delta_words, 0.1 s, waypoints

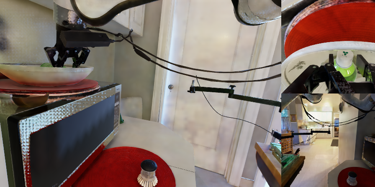R -259 55 539, -27 87 40, -65 14 -74, 45. Camera 428, 2 21 98, 100 -7 0

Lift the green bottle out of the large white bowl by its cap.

R down 9 tipnear 1 ccw 1 tipleft 1
